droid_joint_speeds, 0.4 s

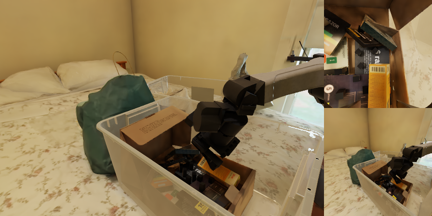R joints 55 135 122 -71 27 49, 302 347 70, 42 -18 -89, 2 -98 21, 64. Camera 107 766 449, 67 -61 -42, -67 -74 0

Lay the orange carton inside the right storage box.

[0.00, 0.03, -0.01, -0.06, 0.08, 0.02, 0.14]
